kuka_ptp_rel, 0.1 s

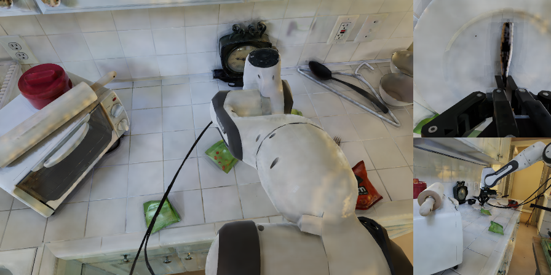R joints -29 20 10 -105 -13 134 39, 631 -253 35, 12 -15 -98, 77 64 0, 8. Camera 171 33 763, 52 -13 -84, -24 -97 0

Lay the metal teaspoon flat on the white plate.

PTP_REL {A1 -0.03, A2 0.07, A3 0.02, A4 -0.10, A5 -0.06, A6 0.16, A7 0.05}
GRIP(0.2)
